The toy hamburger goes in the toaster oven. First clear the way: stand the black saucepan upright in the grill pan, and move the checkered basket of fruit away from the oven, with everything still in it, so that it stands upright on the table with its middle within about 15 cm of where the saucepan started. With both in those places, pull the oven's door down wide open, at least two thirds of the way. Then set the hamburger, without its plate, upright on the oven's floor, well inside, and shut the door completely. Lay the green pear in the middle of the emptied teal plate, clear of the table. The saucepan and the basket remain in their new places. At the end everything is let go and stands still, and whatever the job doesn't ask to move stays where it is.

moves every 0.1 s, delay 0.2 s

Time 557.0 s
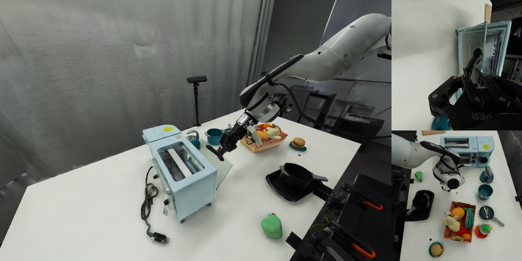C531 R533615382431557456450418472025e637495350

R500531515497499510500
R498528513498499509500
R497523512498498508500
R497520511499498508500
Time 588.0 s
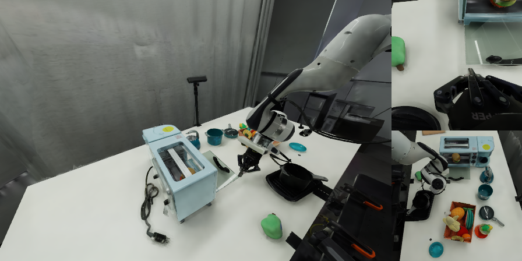C531 R554639367452581466445503584000e628488343

R487482507500502504500
R488468505500502504500
R488456501499502504500
R485444494498502503500
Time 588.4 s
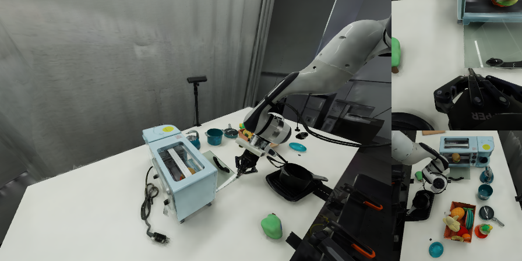C531 R552637369451581468446500584000e628487342

R482436487498501503500
R473431479497500503500
R467430473497500503500
R460436467497499502500
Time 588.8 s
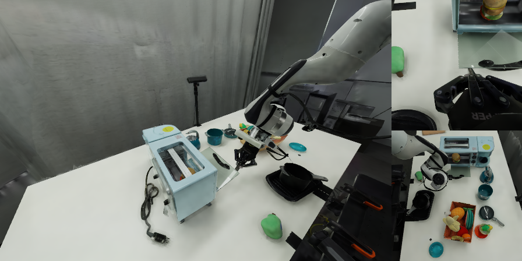C531 R549625370450581469447500585000e628480337

R458444464497499502500
R458456463497499502500
R459466464497499501500
R471478473
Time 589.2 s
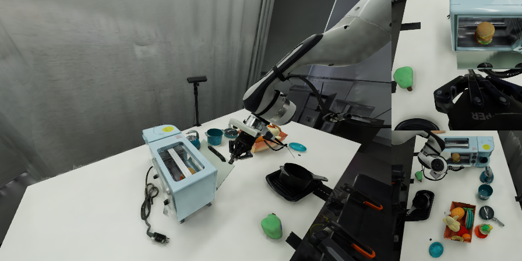C531 R536607361449580469447499585000e627471327

R473484477
R473488480
R471491482
R469492483
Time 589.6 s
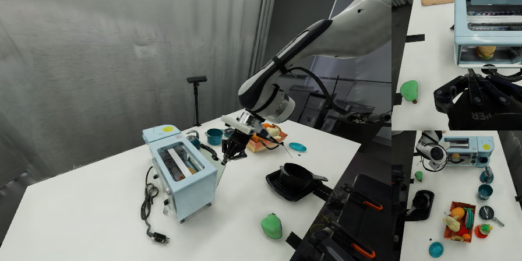C531 R529603355449580467447501585000e625469323

R471494486
R474496489
R481498494
R486499499
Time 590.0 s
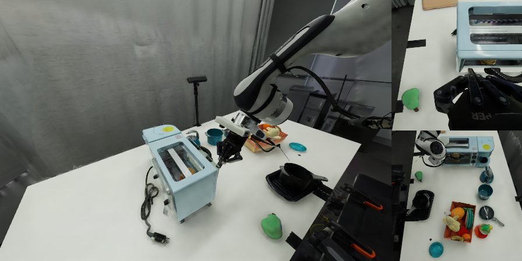C531 R523602349450580467446501584000e623469321

R499497508499501502519
R509496515499501502519
R516494518499501502517
R519493518499500502508
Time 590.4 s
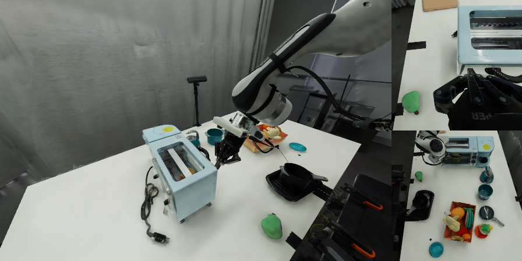C531 R522601349450580468447501585011e623469321

R520492513
R517491507499497502500
R515491504499497502507
R513492502499497502507
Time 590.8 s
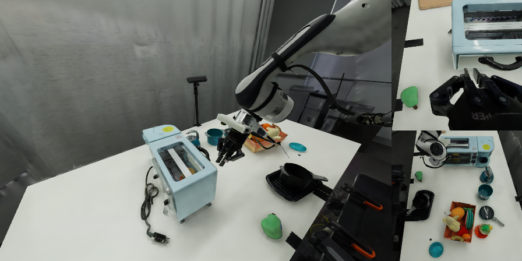C531 R528601356449580469449501586020e625468322

R512492501499497502506
R512493501499497502500
R512493502499497502500
R512493502499496502500
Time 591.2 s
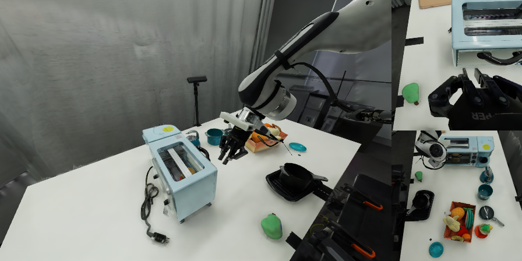C531 R530600357449580469449501586026e627467322

R509493500499496502500
R506493499499497503500
R504494497499497503500
R503494497499497503500
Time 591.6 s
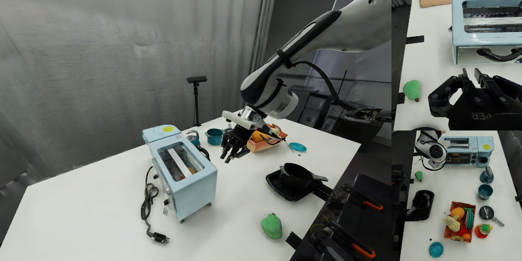C531 R532600358449580469449500586026e628466322

R503494497498497503500
R503494497498497503500
R502495498499498502500
R501496499
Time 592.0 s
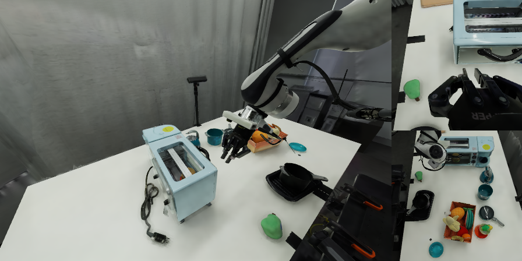C531 R532599358449580468447501585026e628466322

R499498498
R498499498
R498500498
hold
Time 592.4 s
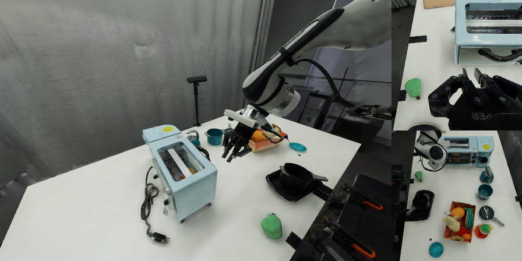C531 R533598357449579467446500584026e629466321

hold
hold
hold
hold
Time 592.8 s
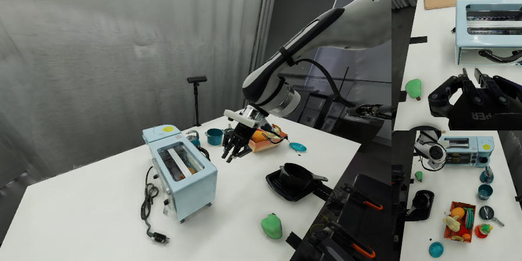C531 R533598357448579467446500584026e629466321

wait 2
R497501499500500500474
R494502498500500500474
R492503497500500500476
R491504496500501500486
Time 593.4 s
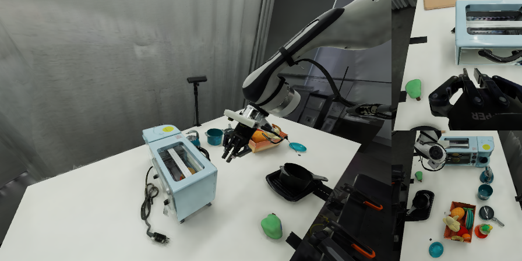C531 R533598357448579467446500584014e629466321

R490506497500501500495
R489507497
R488509498
R487510498
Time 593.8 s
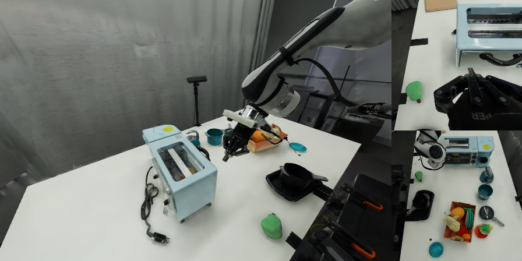C531 R531598355448578466446501584000e629466321

R487511498
R486511499
R485511499
R484510500
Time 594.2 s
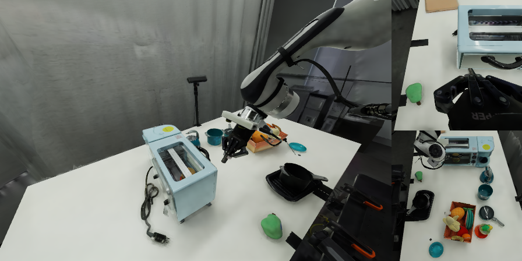C531 R529598353448578466446501584000e628466321

R483510500
R482510501
R482510501
R481510501
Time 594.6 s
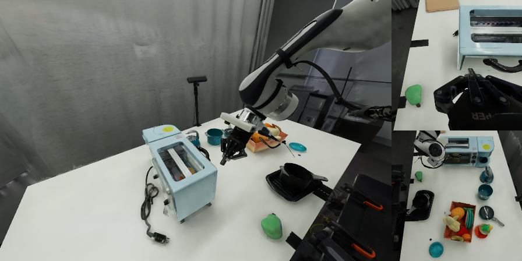C531 R527599351448578466445500583000e627467321

R481510501
R483509502
R483509502500503499500
R483509502500503499500
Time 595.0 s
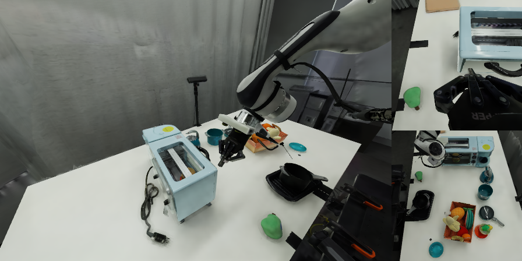C531 R526600350448578466445500583000e626467321

R483508502500503499500
R483508501500503499500
R483507502500503499500
R484507502499503499500
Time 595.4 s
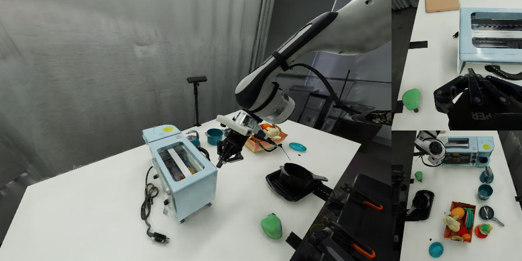C531 R524600349448578466444499583000e625468321

R485507502499503499500
R485508503499503499500
R485508503500503499500
R485508502500503499500
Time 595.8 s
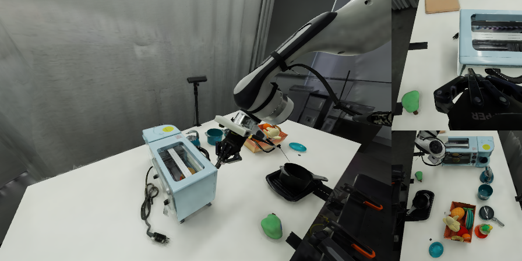C531 R522600348448578466444499583000e624468321

R485507502500503498500
R484507501499503499500
R485507502499503499500
R486507502499503499500
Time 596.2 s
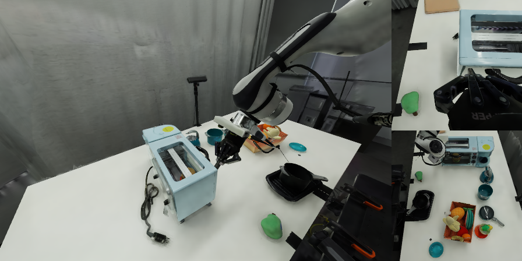C531 R522600348448579466445499583000e624468321

R488506504499503499500
R491505505
R493505507
R496504508
R498503510
R501502511
R502502511
R504501510
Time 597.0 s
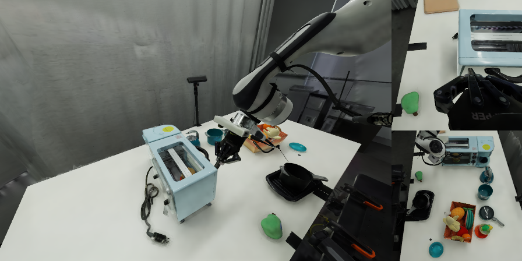C531 R522600349448579467446499584000e624468322

R505500509
R506499508
R507498507
R508498507
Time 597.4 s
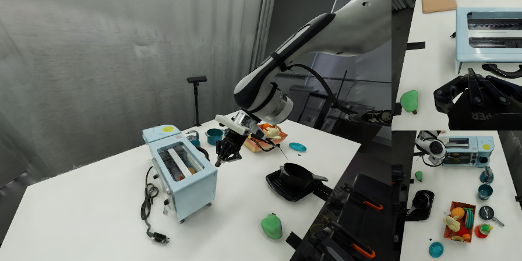C531 R523600351447579468447499585000e625468322

R509497506
R511497506
R512497505
R512497504
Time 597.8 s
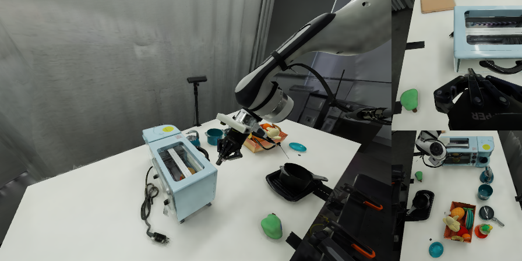C531 R525600353447578468448500585000e626468322

R510498502
R507498501
R505499500
R504499499
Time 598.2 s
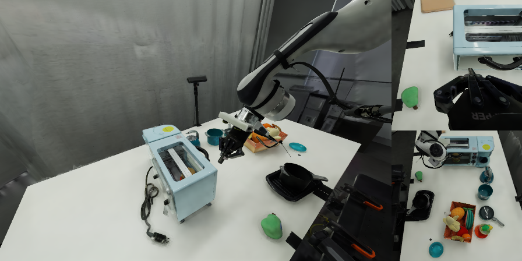C531 R527599354447578468448500585000e626468322

R504500499
R505500499
R504500500
R503500500
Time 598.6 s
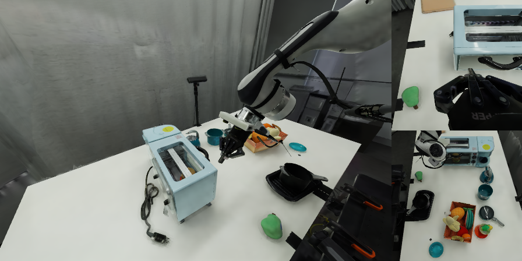C531 R527599354447578467448500585000e627467322

hold
hold
hold
hold
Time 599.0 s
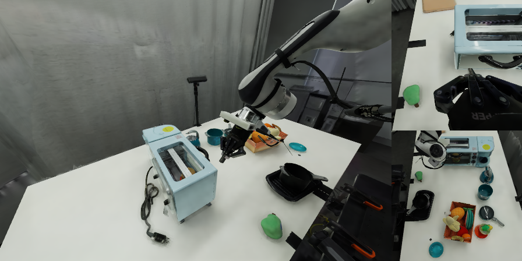C531 R528599354448578467447500585000e627467322

hold
hold
hold
hold
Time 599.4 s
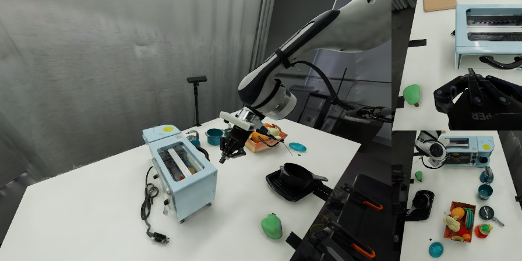C531 R528599354448579467446500584000e627467321

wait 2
R509505490503498496516
R519511480506496493516
R527515471509495490513
R532516467511495488521
R534515466511495488515
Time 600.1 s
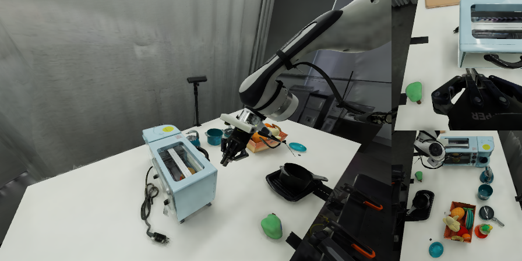C531 R532602350453582467443501583016e626466319

R535513467512495488514
R536513469512495489521
R537513470512495489516
R536513470511495489516
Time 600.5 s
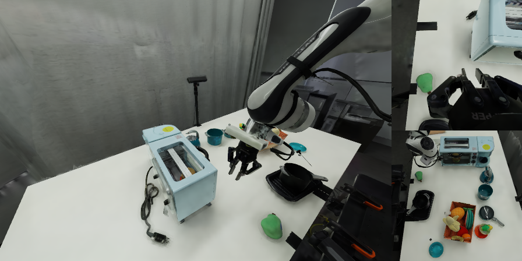C531 R541607339466590474439500579031e625462312

R536513470511494489526
R535512469512494489517
R533512469512494490516
R532512469512494490524
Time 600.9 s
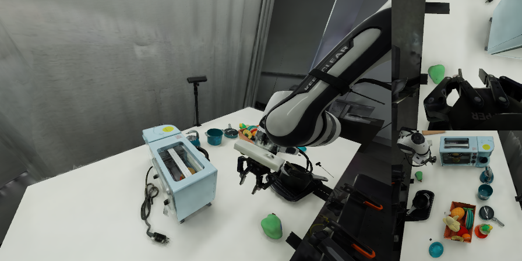C531 R552612330479596481434500575055e625460305

R529510471511494491516
R525508476509495492515
R520506480508496494506
R513503488506497497500
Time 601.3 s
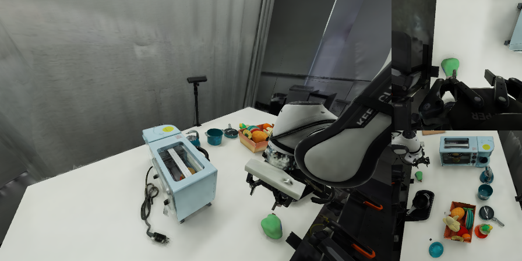C531 R562617320492599490429501571079e623458299

R509502491505497498510
R507502493504497499510
R506502494504497499509
R504502494504498499500
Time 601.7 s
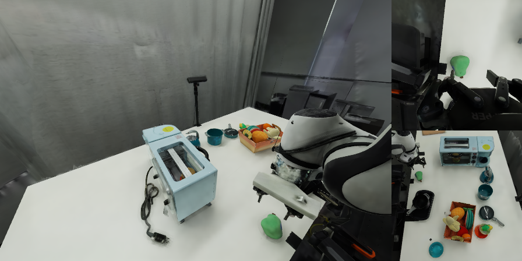C531 R567619316497600495428502569088e622458294

R503501495504498499500
R502501495504497500500
R502501495503497500500
R502501495503497500500
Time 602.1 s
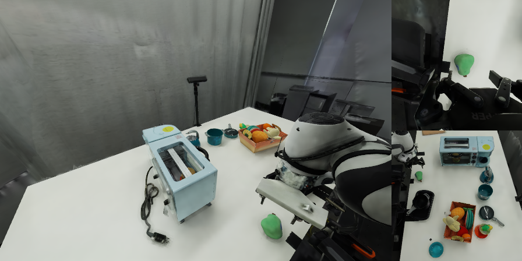C531 R570620314500600498427502568089e621457292

R499500497502498501500
R497499499
R496498501
R495498502
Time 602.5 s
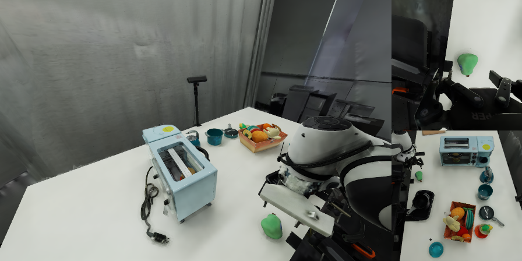C531 R571620312502600499426502568089e621457290

R495498502
R496499501
R498499500
hold
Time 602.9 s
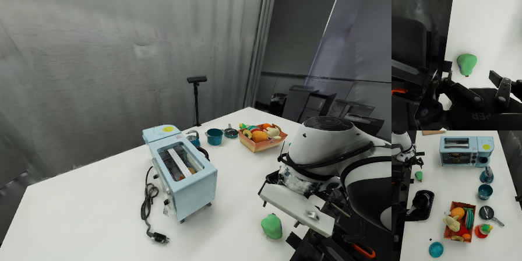C531 R571620312501600500426501568089e621457290

hold
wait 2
R500515500
R499529499500500500500
R500540499
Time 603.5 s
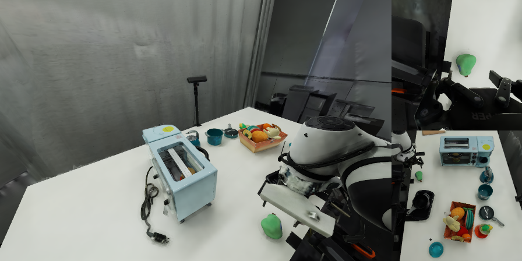C531 R570620312499600500426499567089e619459291

R500541501499502499500
R499542503
R496538504
R494534504
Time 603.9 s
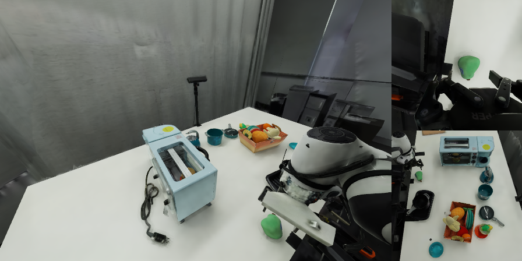C531 R572628311499600501426499567089e614462293

R494530504
R494527503
R495524503
R495523503
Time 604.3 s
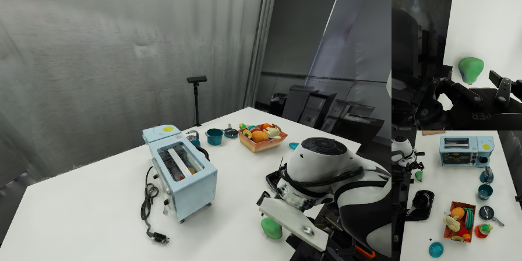C531 R571634311500600501426499567089e608467295

R496522503
R496522503
R496520502
R496517502
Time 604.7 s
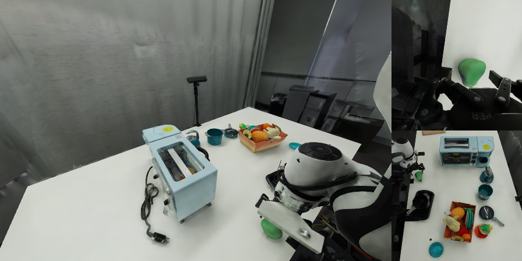C531 R571637311500600501426499567089e606470296

R496514502
R496512502
R497511502
R498510502
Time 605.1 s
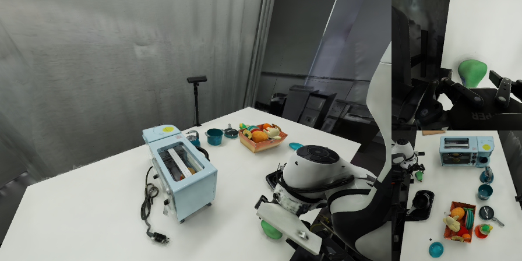C531 R571639311500600500426499567089e604472297

R499508502
R499505501
hold
R500499499500500500460
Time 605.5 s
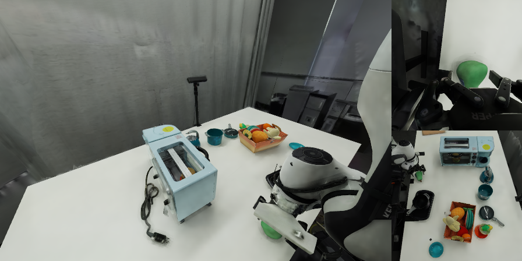C531 R570642312500600499427500568089e602474299

R500498499501500500460
R501497499501500500460
R501497499501500500460
R501498499500500500460
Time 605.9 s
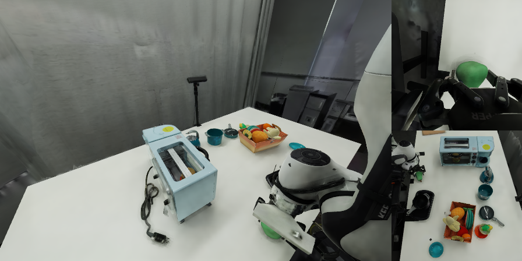C531 R570642312500600500427500568063e602474299

R501498500500500500460
R501498500500500499460
R501498500500500499460
R501498500
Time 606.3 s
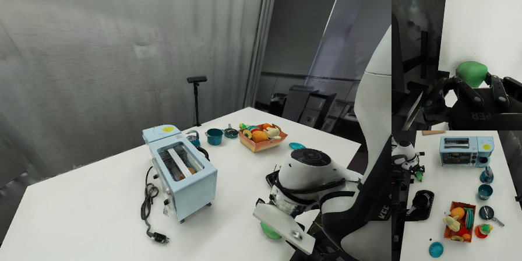C531 R570642312500600500427500568059e602474299

R501498500
R501498500
R501498500
R501498500
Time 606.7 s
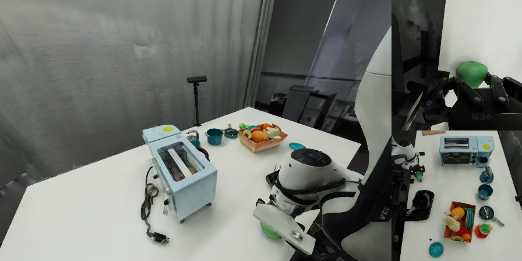C531 R570642312500600500426500568059e602474298

R501498500
R501498500
hold
hold
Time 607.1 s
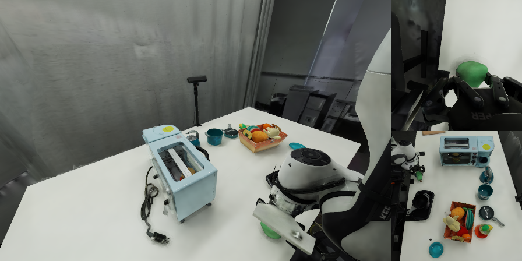C531 R570641312501600500427501568059e602474298

hold
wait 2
R501478499
R501456499
R504433502
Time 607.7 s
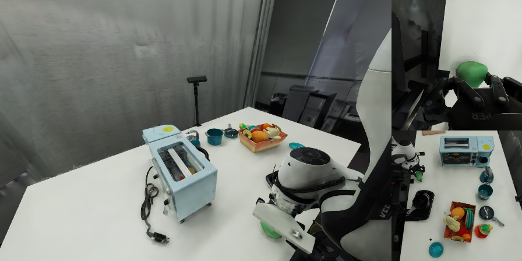C531 R570641312501600500427501568059e605471297

R507418503
R517413507
R525413511
R535426517500497502490
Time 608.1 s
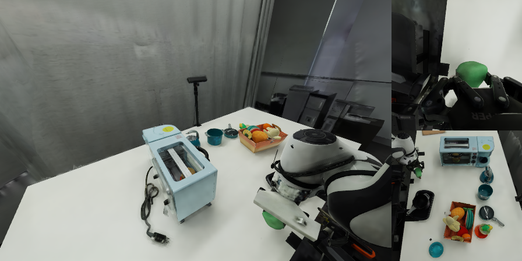C531 R570622315502600500427502568059e618460291

R540439523500494502490
R542457526500491502490
R541470529501489502490
R540479532501486502490
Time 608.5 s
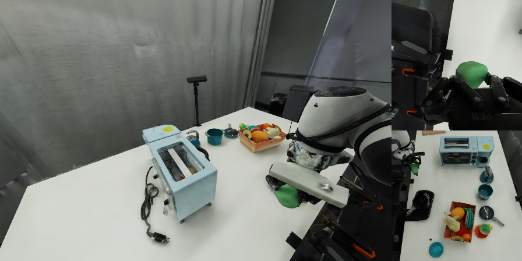C531 R580603320502600499424502565059e643449289

R529487525502489502490
R528492527502489502490
R530496530502488502490
R534498535502487501490
